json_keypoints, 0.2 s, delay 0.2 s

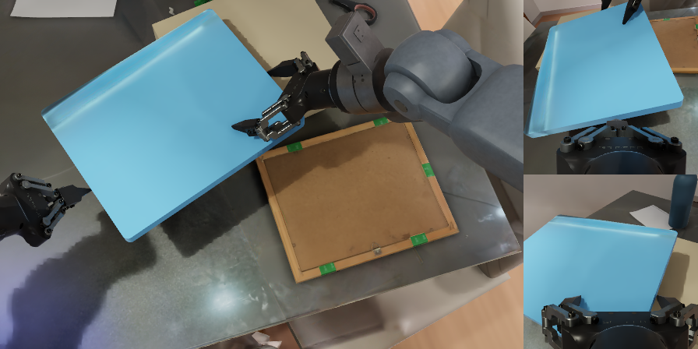R 616 140 192, 20 71 -67, 91 -39 -15, 103. L 464 352 188, 52 -45 -72, -80 -55 -24, 0. Camera 174 93 1028, 37 2 -93, 6 -100 0
{"right": {"points": [592.7, 54.6, 273.1, 560.3, 164.2, 201.5, 672.2, 116.1, 183.2]}, "left": {"points": [401.8, 407.0, 274.8, 456.5, 347.0, 185.9, 472.5, 357.9, 190.6]}}

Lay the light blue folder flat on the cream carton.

{"right": {"points": [594.0, 57.4, 272.6, 559.1, 167.1, 203.6, 669.0, 122.9, 182.6]}, "left": {"points": [427.2, 392.3, 281.8, 480.4, 328.9, 194.3, 496.9, 339.2, 199.1]}}
